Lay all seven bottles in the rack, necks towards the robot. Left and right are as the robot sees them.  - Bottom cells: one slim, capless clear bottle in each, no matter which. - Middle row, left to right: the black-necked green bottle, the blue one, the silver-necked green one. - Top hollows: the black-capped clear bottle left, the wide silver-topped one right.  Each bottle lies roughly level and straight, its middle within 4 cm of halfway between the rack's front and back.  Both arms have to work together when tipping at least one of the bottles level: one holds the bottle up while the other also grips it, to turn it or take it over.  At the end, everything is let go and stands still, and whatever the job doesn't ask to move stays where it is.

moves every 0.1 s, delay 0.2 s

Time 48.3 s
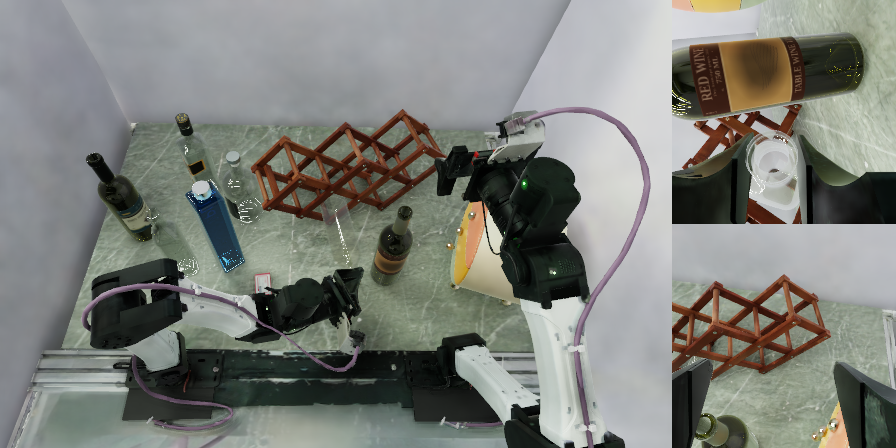C558 R561631369483512598599501517087 L522706344586530542477595480029

L502498527508493498490
L502500529509493498490
L501504530510493500490
L501507530510494501490
L501507528509495501490
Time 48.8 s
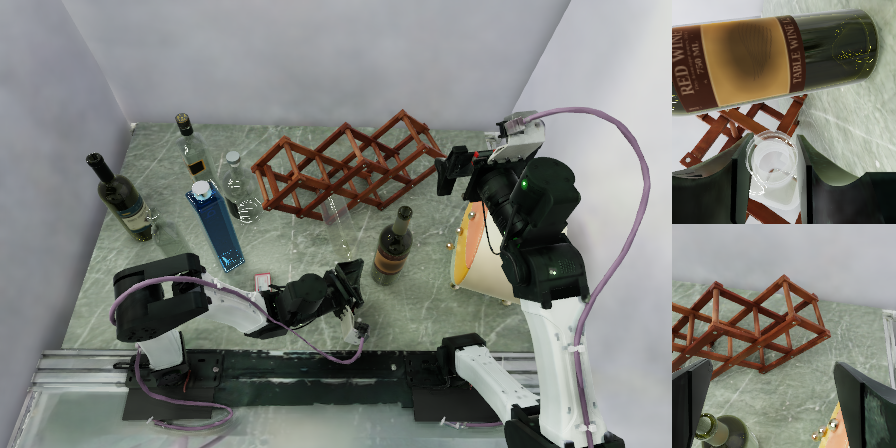C558 R561631369483512598599501517087 L523710352583527549477596486029

L501505527508497500490
L501502525507499499490
L500499524505500499490
L499495523504502498490
L498492523503503498490
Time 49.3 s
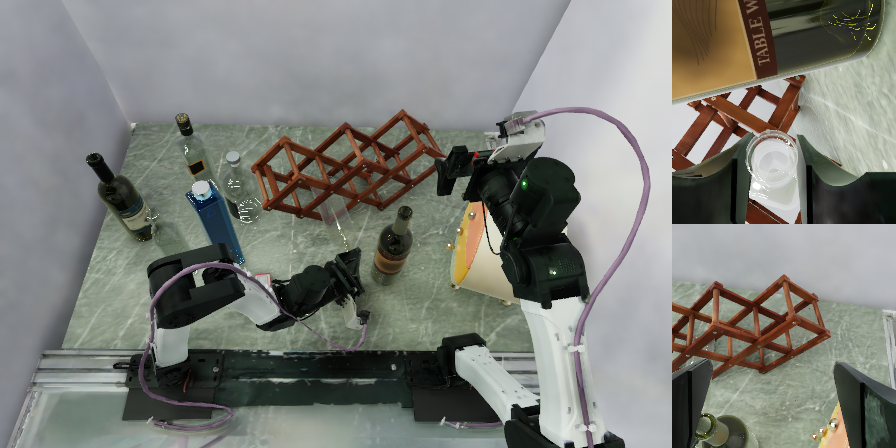C558 R561631369483512598599501517087 L522716363578527556474596491029

L498491521502503497490
L497493520502502498490
L499494515501502498490
L500496511501503499490
L501499505500503499490
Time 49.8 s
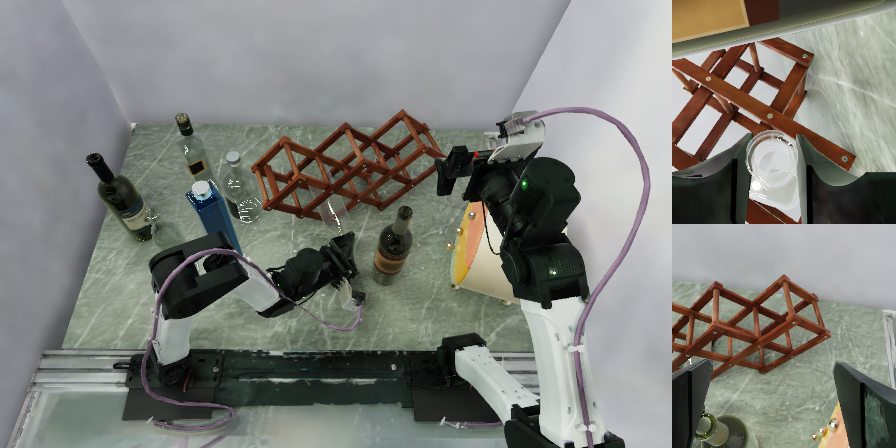C558 R561631369483512598599501517087 L518714373577524559475597493029

L501502500499502500490
L501505497498502501490
L500507496498502502490
L500506495498502502490
L500506495498502502490
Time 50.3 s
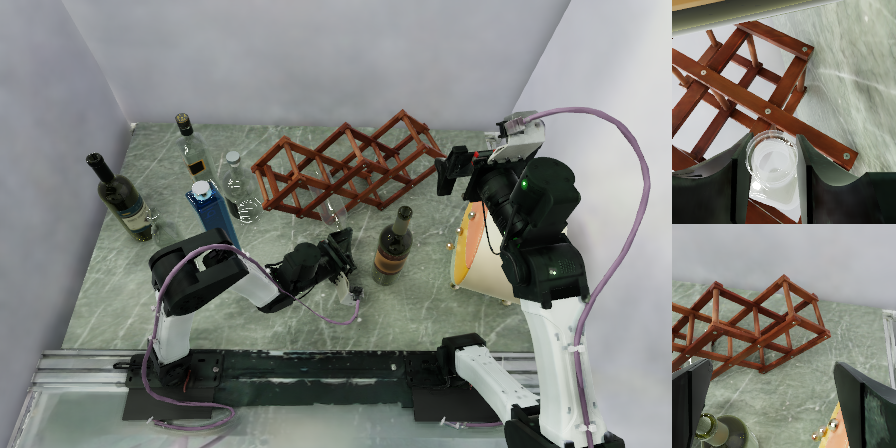C558 R561631369483512598599501517087 L518715375577525559475596493029

L500506496498502502490
L500506495498502502490
L500506495498502502490
L500506496498502502490
L500506496
L500504496
L499503497
L499501498
L499500499
hold
